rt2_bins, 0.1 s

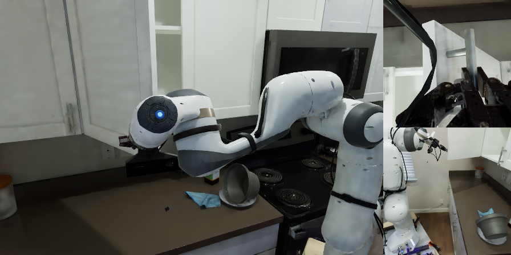R 570 298 520, 72 -50 -49, 58 82 1, 14. Camera 26 777 794, 56 -77 -30, -81 -59 0

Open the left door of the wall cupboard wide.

0 128 128 128 128 128 128 255
